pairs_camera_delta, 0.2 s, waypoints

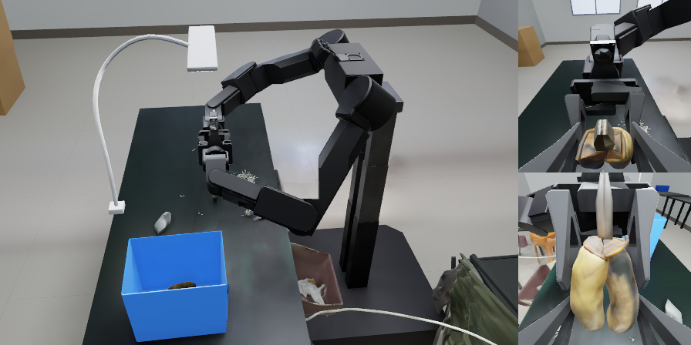R -142 -55 1575, 9 72 -68, -100 5 -8, 60. L -140 -87 1547, -10 -38 92, 100 -5 8, 50. Camera 1056, 0 -83 -56

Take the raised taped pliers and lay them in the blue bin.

R: rotation rx=+0.0 ry=+0.0 rz=+0.1 grip=+24 | L: rotation rx=+0.0 ry=+0.0 rz=-0.1 grip=-42
